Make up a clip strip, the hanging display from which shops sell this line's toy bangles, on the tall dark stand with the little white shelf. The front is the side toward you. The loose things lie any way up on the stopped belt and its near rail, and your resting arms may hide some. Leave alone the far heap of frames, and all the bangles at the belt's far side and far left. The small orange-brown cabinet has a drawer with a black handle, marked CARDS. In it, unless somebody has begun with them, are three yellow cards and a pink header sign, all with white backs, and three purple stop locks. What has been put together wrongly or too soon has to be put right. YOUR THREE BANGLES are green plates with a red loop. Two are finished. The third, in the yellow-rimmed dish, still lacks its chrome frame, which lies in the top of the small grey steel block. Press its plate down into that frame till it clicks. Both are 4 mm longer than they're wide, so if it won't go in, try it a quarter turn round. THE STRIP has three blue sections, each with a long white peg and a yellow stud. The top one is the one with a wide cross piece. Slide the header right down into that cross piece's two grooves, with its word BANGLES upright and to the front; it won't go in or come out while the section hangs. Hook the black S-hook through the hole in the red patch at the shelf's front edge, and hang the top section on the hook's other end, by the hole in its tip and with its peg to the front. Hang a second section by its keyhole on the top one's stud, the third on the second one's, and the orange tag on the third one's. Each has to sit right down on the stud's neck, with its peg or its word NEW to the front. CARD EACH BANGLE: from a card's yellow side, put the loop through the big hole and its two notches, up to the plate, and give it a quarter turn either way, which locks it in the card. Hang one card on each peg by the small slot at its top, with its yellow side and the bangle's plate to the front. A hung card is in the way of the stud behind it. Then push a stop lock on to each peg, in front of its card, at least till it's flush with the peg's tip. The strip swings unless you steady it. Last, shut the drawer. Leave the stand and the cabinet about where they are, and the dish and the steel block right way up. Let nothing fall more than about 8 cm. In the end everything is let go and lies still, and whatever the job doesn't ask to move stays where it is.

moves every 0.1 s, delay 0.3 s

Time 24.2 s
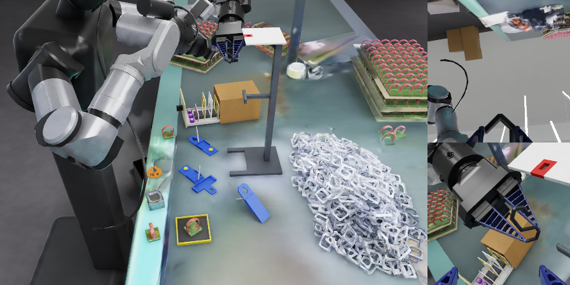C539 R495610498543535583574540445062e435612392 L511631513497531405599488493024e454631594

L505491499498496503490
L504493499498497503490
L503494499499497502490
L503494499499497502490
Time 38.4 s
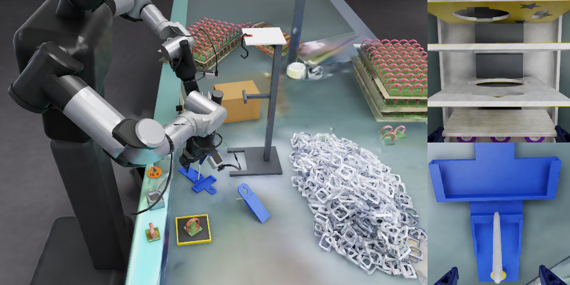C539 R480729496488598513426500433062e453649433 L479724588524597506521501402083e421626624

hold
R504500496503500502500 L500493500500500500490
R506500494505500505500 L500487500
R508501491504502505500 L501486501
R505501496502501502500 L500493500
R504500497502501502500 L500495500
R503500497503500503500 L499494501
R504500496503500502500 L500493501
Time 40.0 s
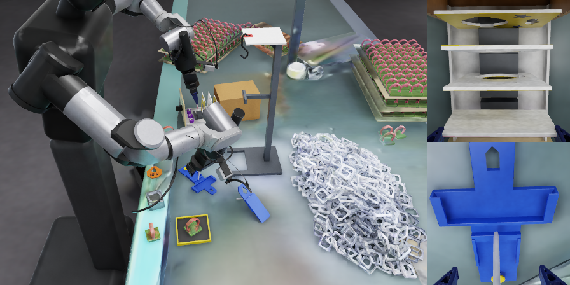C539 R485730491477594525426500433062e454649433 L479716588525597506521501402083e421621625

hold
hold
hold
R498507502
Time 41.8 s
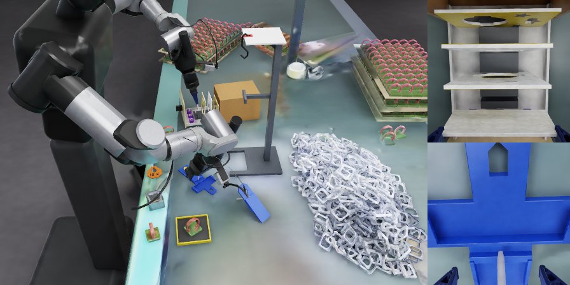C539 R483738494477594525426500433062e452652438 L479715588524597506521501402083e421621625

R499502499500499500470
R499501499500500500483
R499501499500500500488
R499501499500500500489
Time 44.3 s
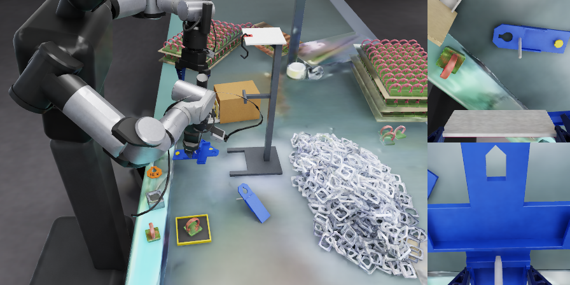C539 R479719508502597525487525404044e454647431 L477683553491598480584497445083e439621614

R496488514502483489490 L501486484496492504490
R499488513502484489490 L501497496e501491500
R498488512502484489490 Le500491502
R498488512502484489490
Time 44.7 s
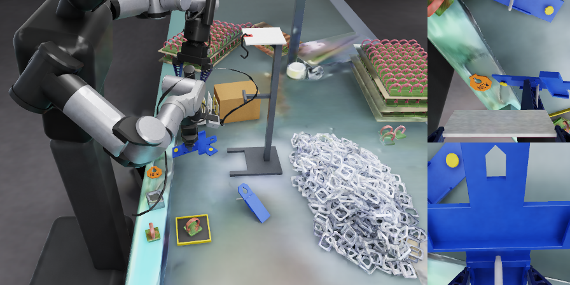C539 R478715513510595529514528405044e455646432 L476674544486594470592501462083e442619612

R497488513502484490490
R497488513502484489490
R498488512502484489490
R497489512501483490490
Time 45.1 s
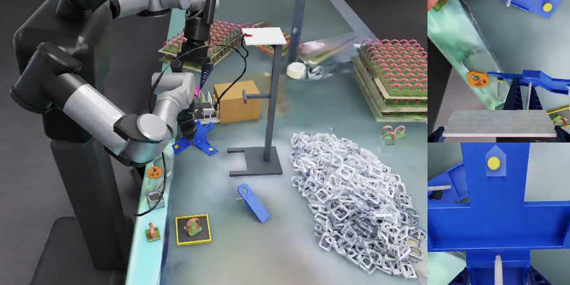C539 R476710518517592535540526412044e456645431 L477674544487594470593501462083e442618612

R498488513501484489490
R498488513502484489490e500500500 Le500493501
R497488512502484489490e500500498 Le500492501
R497488512502485490490
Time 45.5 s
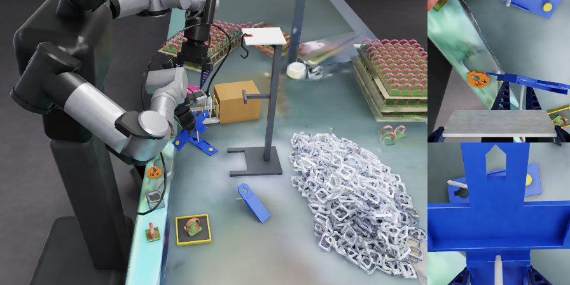C539 R475706523522588542564520425044e457643431 L477675544487594470592501462083e442617612

R497489512502485491490
R499490510502487492490
R499492507501490493490
R500495504500495496490
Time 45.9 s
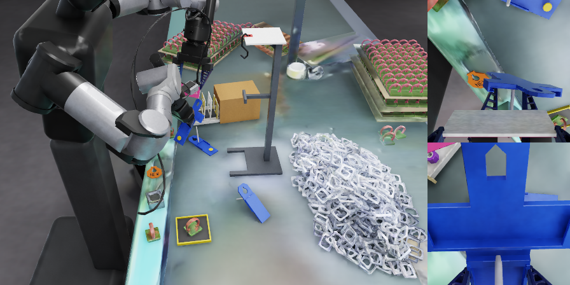C539 R474702528524583550581511443044e457642431 L477675544487594470592501462083e442616613

R500496504501496497490
R500496505501494496490
R500495504501494495490
R500494504501494495490
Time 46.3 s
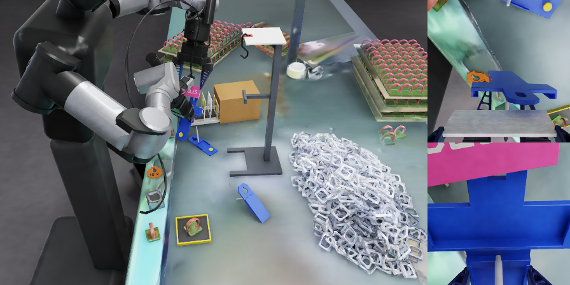C539 R473699531524581553587506452044e458641431 L477675544487594470592501462083e442616613

R499495505500494496490
R500496504500496497490
R500497503
R500498502
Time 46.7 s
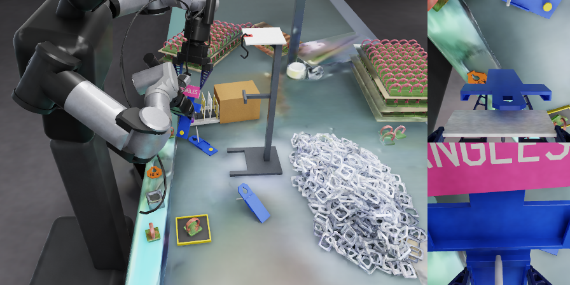C539 R473698532524579556591501460044e458640430 L477675544487594470592501462083e442616613

R500498501
R500498501
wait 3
L500502500
L501504500499500501490
L501506501
L501507500498501501490
L501507499
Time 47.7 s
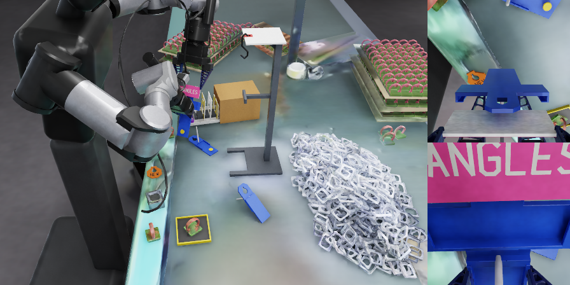C539 R473697533524579557592500461044e458640430 L477675544486594469592501462083e442616613

L501506500
L501504500
L500502499
hold
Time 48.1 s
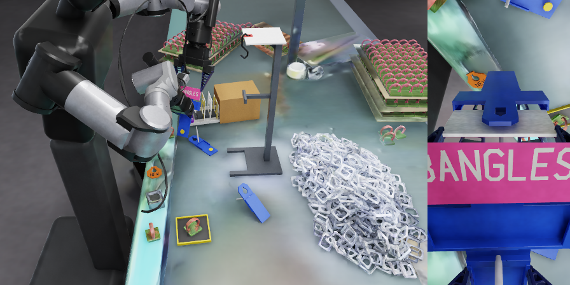C539 R473697533524579557592500461044e458640430 L477677544485594468592501461083e442617613

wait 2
L499503498
L499505498
L498506497
L498506496
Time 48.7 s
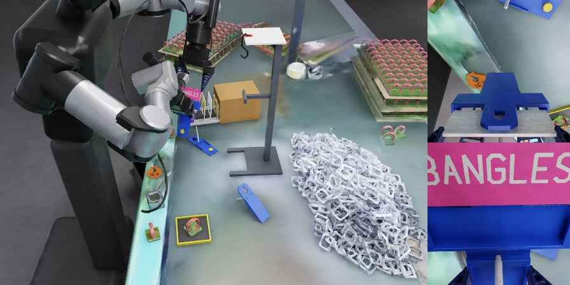C539 R473697533524579557592500461044e458640430 L477678544486594468592501461083e442618613

L497508495
L497508495
L498507496
L499504498
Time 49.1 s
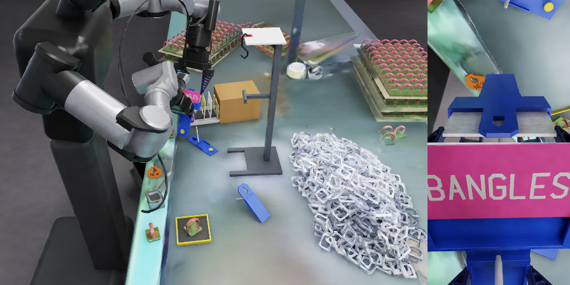C539 R473697533524579557592500461044e458639430 L477681542486594468592501461083e442619612

L499503498
L499504497
L498506497
L498506497
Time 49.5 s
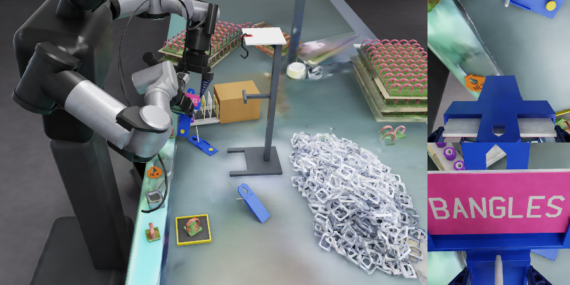C539 R473697533524579557592500461044e458639430 L476683541485594468592501461083e442620612

L498503498
hold
hold
hold
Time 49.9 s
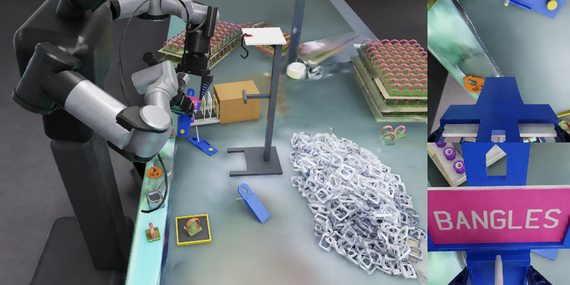C539 R473697533524579557592500461044e458639430 L476684540486594468592501461083e442621612

hold
L499501500500500500509
hold
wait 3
L500500500500500500514
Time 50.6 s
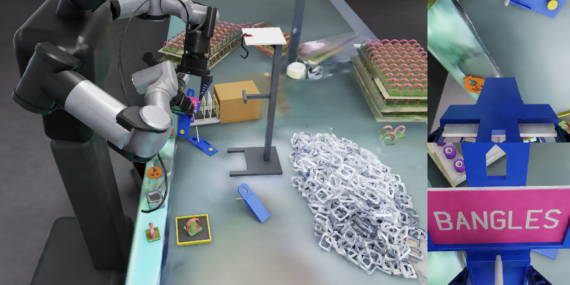C539 R473698532524579556592500461044e458640430 L476684540486594468592501461083e442621612

L500500500500500500510
L501500500500500500505
hold
hold
hold
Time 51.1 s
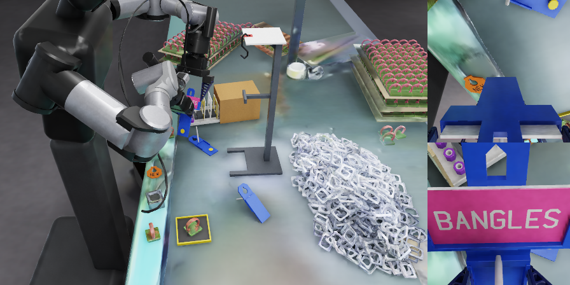C539 R473697533524579557592500461044e458639430 L476685540485594468592501461094e442620612

L502486504
L504473509
L512477512501495499500
L514487512502490499500
R509489496502505498490 L512504509503487500500
R519478491505511495490 L512517506503486500500
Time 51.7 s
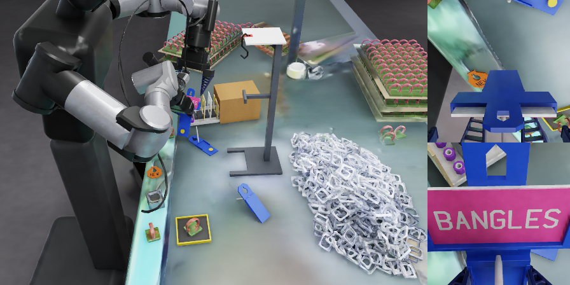C539 R473697533524579557592500461044e458639430 L477678543486594468593501463094e442618612

R518478492505510495490 L508519505503489501500
R516480492504509496490 L508519504503489501467
R521475491505512494490 L511522504503487500467
R518478492504510495490 L507519503502489501480
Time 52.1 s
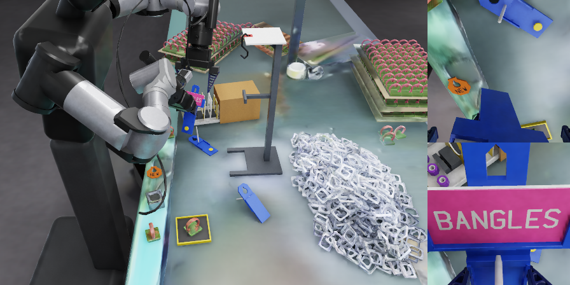C539 R478691530534575557587498451044e458639428 L482682546491595470598503481094e441618613

R516479492504509496490 L507518503502489501500
R521475489505512494490 L511522504503486500500
R517478492505510495490e497505498 L508519504503489501500
R516479492505509495490e497505500 L507519504503489501500
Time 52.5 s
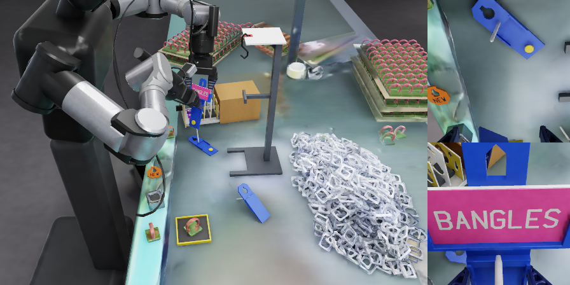C539 R486682527548569555578495438044e457639426 L486690547496596472600504499062e441621613

R520475491505511495490 L511522504503486500500
R517479493504509496490 L507519503503489501500
R517477494505510495490 L508518504503489501500
R520474491505512494490 L511521504503487500500e502515494
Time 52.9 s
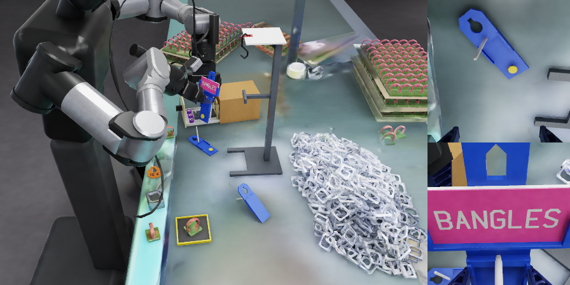C539 R495673522561561550566495425044e457639426 L490698549500597477598504518062e441624612

R517477494504509495490 L508519504503489501500e501515494
R517478493505509495490 L507518503502489501500
R520474491506512494490 L511521504503486500500
R517478493504510495490 L507519504503489501500
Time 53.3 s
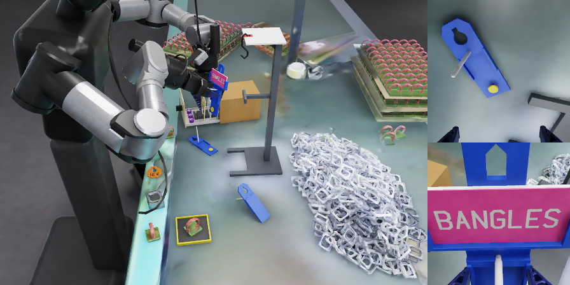C539 R502663519572553544554495416044e458638428 L493706551502598481594505534062e442628609

R516480494504509496490 L507517503502490501500
R517480492504509496490 L509517504502489500500
R515481493504508496490 L507516503502491500500
R511485495503507496490 L505512503502493500500
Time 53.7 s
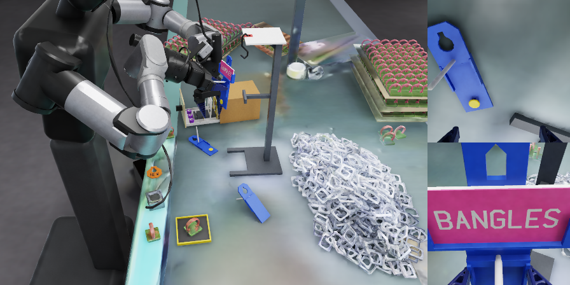C539 R509655515582545535540498408044e459638431 L497714552504599486586503550062e443632607

R506492498501503498490 L505511502502493501500
R501498501 L505511502502493501500
L505509502502494500500
Re503492498 L504507502501496500500
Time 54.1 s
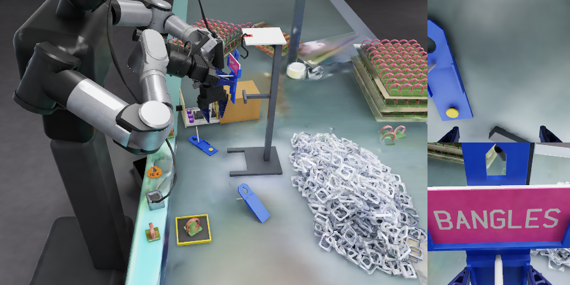C539 R514649513587540529532500405044e460636433 L499720553505599489580503560062e444635604

Re503491497 L503506501501497500500
L503505502501496500500
L503505501501497500500
L504505501501497500500
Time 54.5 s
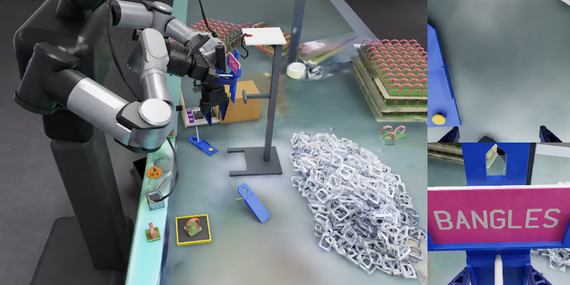C539 R514649513587540529532500405044e461635433 L501723554505599491575502566062e445637602

L503504500500497500500
L502502501
Re502493498
Re502493498
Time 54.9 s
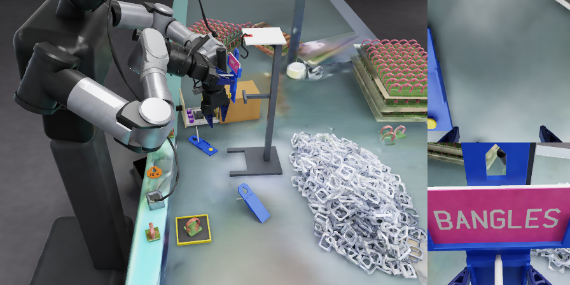C539 R514649514587540529532500405044e461634433 L502725554505600493573501569062e446638601

hold
hold
hold
R503501500
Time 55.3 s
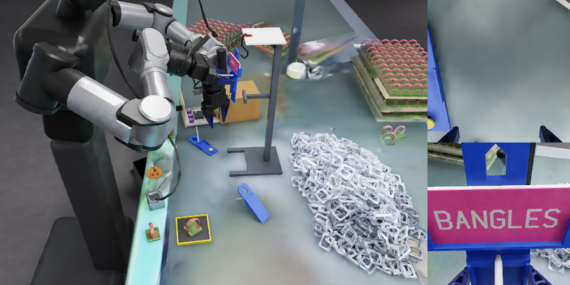C539 R514649513587540529532500405044e462633432 L502725554505600492572501569062e446638601

R506501501
R507501500
R506500500
R506501500
R507501500
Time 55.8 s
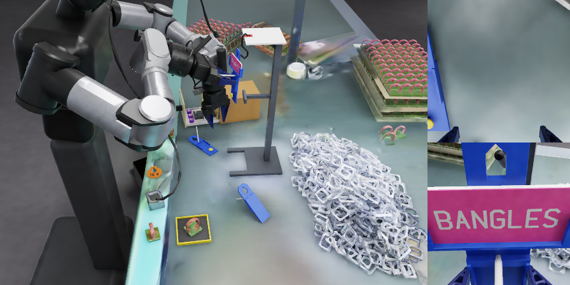C539 R516649514587540530532500405044e462633432 L502725554505600492572501569062e446638601

R507502500e501494496
R506504499e501494496
R503503499
R503503499
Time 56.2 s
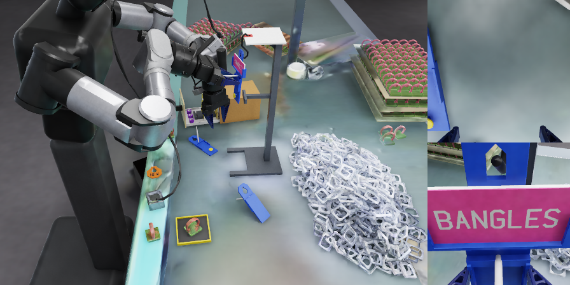C539 R518650514587540530532500405044e462632432 L502725554505600492572501569062e446638601

R504503500
R503503499
R502503500
R502504500
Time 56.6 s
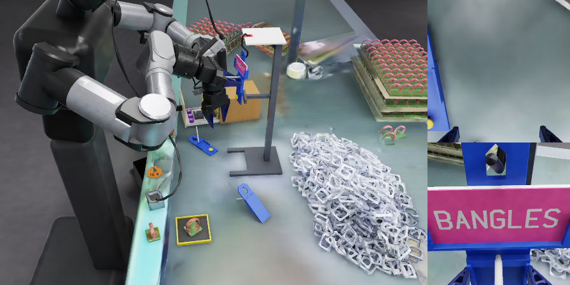C539 R520651514587540530532500405044e462632431 L502725554505600492572501569062e446638601

R501503500
hold
hold
hold
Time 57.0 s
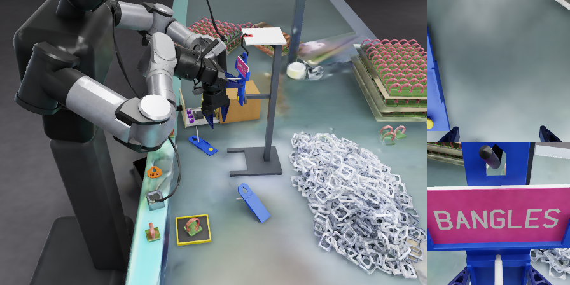C539 R520652514587540529532500405044e462632431 L502725554505600492572501569062e446638601

R500500500501500500514
R500500500501500500512
R500501499500500500508
hold
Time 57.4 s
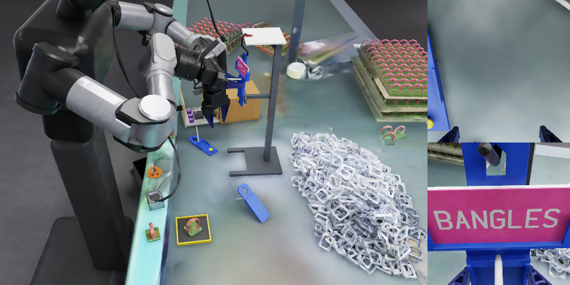C539 R520652514587540530532500405047e462632431 L502725554505600492572501569062e446638601

hold
hold
hold
hold
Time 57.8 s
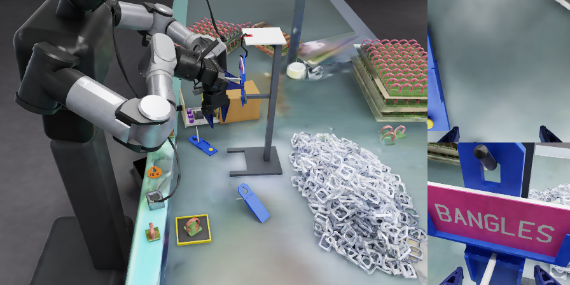C539 R520652514587540530532500405055e461632431 L502725554505600492572501569062e446638601

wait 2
R492496497 L490503489
R483492495 L480507479
R482491495 L475509475
R489493497 L483505484
R491494497 L487504488
R491494497 L487505488
R491494498 L486505486
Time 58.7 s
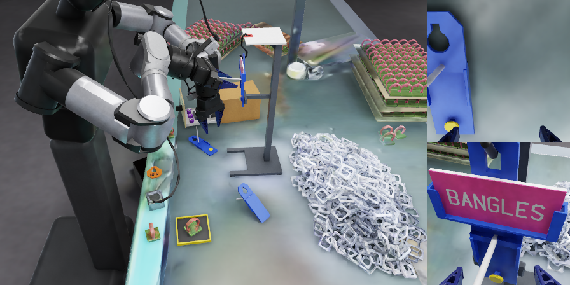C539 R514650512587540530532500405055e461632430 L495727547506600492572501570062e445640600

R493495498e503490499 L489503489
R495496499e503488498 L491503491
R496497499 L492503493
R496498499 L493502494
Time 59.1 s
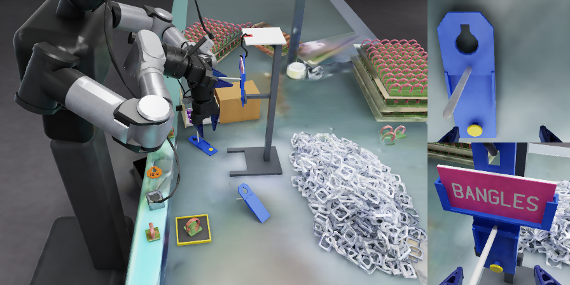C539 R511648511587540530532501405055e462631429 L491728543506600492572501570062e445642599

R496498499 L493502494
R496497499 L493502494
R497497499e503488498 L493502494
R498497499e503486498 L494502495
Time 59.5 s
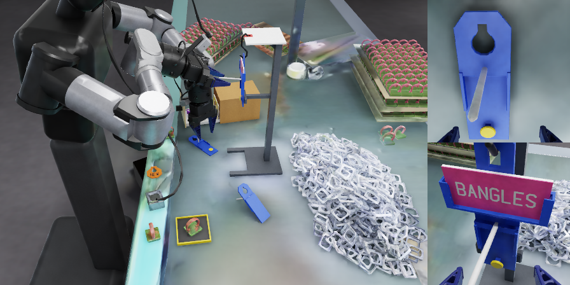C539 R509648510587540530532500405055e462628429 L489729541506600492572501570062e444643599

R499498500 L496502497
L498501499
L498501499
L498501499
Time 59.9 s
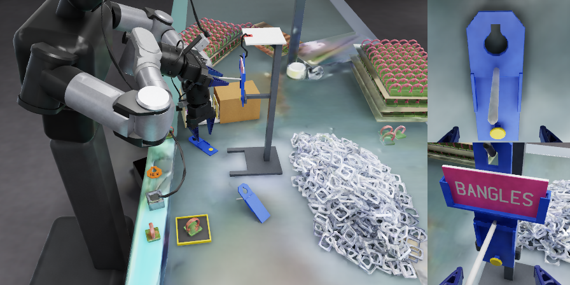C539 R508647510587540530532500405055e463625428 L488730539506600492572501570062e444643598

L498501499
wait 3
L500508499
L500514499
L500515500501499500500
L501512501
L501508500
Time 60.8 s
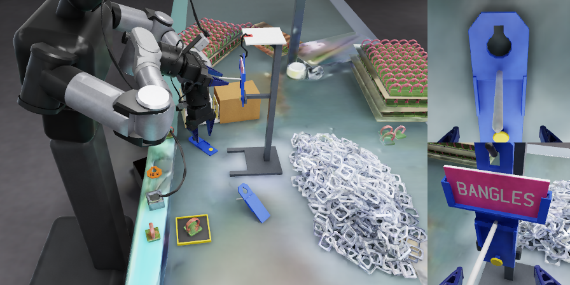C539 R508647510587540530532500405055e463625428 L487733539506600492572501569062e444645597

L501506500
L501506499
L501506500
L501506500
